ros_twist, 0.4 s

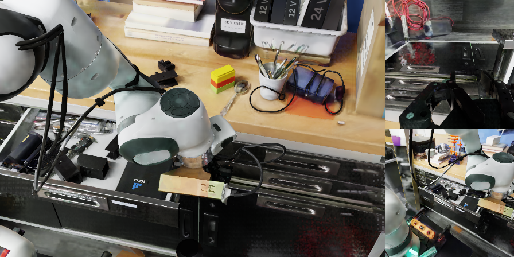R 430 -274 325, 23 -11 -97, -3 99 -12, 43. Camera -219 -437 1197, 67 21 -71, 30 -96 0

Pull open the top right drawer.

twist: {linear: {x: 0.190, y: -0.146, z: -0.020}, angular: {x: 0.22, y: -0.42, z: 0.05}}
gripper: {position: 0.044}
